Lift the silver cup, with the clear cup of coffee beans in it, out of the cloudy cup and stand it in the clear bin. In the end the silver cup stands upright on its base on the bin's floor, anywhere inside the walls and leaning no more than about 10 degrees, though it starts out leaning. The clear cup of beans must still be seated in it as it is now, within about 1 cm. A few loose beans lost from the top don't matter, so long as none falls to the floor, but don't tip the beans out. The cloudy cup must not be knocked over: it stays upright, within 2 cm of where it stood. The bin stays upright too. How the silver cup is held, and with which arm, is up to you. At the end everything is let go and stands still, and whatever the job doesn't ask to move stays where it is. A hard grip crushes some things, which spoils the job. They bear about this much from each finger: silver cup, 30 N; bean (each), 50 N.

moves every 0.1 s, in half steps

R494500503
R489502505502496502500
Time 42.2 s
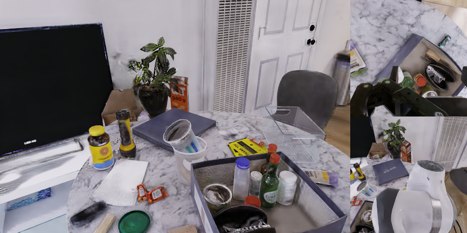C526 R606562366487597477439474425087e679464285

R466504516504490503500
R443506527505484505500
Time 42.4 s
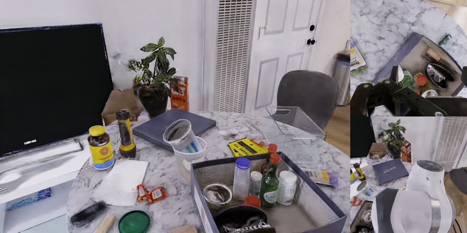C526 R604562367487597478441475423087e679463286

R404510542507474507500
R376514555509468509500
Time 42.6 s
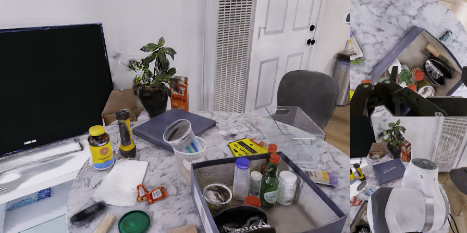C526 R598562370486597480446476419087e677462291

R351520568511460509500
R336524578511456509500
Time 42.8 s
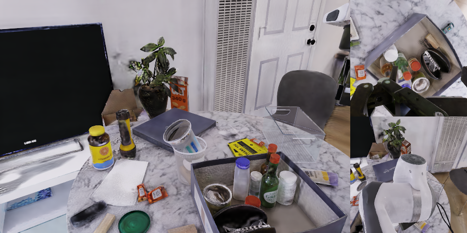C526 R588563374485597483455478414087e671459298

R327528583511454509500
R323530588511454509500
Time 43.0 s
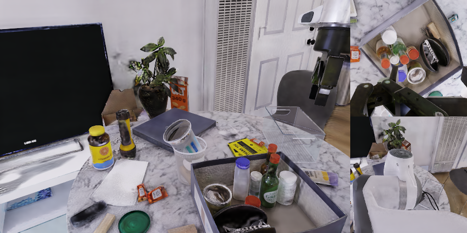C526 R576565379484597485465480408087e662457306

R321530590513452510500
R320530592513452510500
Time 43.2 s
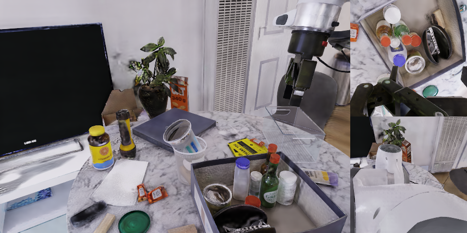C526 R564566385483598486477483404087e652456314

R320528592514452512500
R318528592514452512500
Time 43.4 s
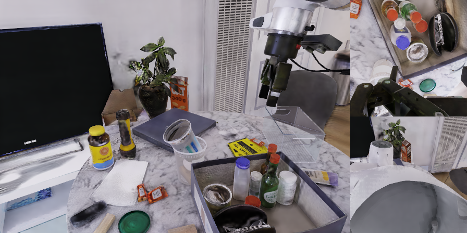C526 R552568391481597488489486402087e641458320

R318528592516452512500
R318528592516452512500
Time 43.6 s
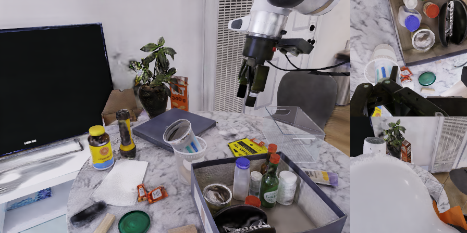C526 R539570397480597490501489401087e631461325

R323526588516454512500
R331526583514456512500
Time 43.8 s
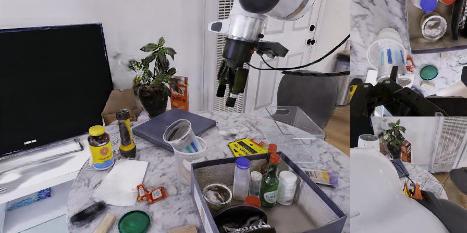C526 R527572402478597491513494401087e622465330

R355522572511464511500
R378518561509470509500
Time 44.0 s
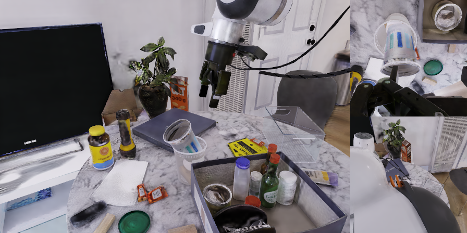C526 R517574407477597493521498402087e614470333

R417510546505478507500
R443502533501484506500
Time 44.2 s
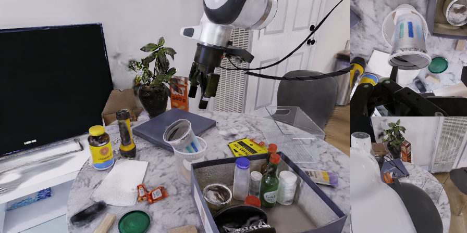C526 R511575410476597494526501403087e610474336

R468496520498490504500
R483492508496494502500
